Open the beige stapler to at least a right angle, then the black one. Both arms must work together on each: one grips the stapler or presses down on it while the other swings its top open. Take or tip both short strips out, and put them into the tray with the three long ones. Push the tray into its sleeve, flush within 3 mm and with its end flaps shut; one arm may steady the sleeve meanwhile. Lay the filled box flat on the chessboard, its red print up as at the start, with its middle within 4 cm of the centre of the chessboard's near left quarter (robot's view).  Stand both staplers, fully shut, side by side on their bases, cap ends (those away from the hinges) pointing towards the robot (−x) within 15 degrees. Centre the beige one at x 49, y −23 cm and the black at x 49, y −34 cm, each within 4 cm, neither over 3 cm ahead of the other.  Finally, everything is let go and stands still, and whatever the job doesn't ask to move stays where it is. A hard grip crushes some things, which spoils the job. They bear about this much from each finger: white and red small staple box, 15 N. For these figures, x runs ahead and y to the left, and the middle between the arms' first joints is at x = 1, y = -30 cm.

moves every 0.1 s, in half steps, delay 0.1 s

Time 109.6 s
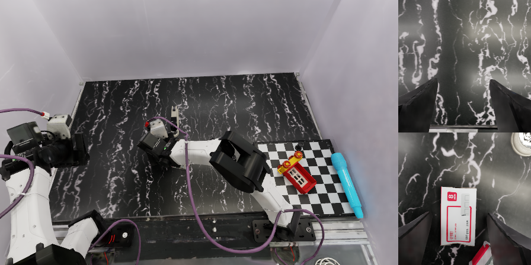C558 R457701357475573563591495541060 L399664334501576565600497502062

R499496502502500501492
R499496502502500501492
R499496502502500501492
R499496502502500501492
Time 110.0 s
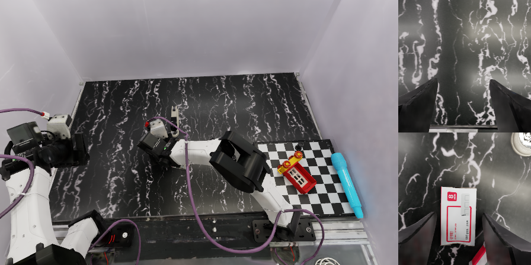C558 R457701357475573563591495541051 L399664334501576565600497502062

R499496502502500501492
R499496502502500501492
R499496502502500501492
R499496502502500501492
